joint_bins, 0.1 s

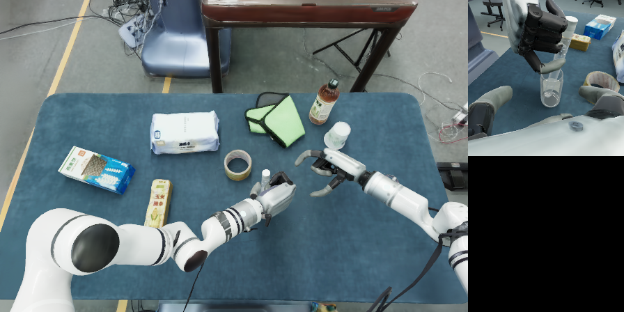R joints 28 -87 60 -46 -10 -48 -54, 448 -218 183, -32 86 -40, 94 35 1, 80, tips -6 81 139, -10 149 145, -19 82 91, -37 86 78, -52 84 64. L joints -106 -94 3 -83 28 40 97, 440 -108 162, 71 20 -67, 25 -97 -3, 19, tips -30 95 114, -26 113 152, -7 82 92, 3 93 75, 22 93 73. Camera 201 -33 895, 41 1 -91, 0 -100 -1

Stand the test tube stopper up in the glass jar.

128 128 128 128 128 128 128 213 128 128 128 128 128 128 128 128 128 128 128 128 128 128 128 129 126 128 130 130 128 127 0 128 128 128 128 128 128 128 128 128 128 128 128 128 128 128
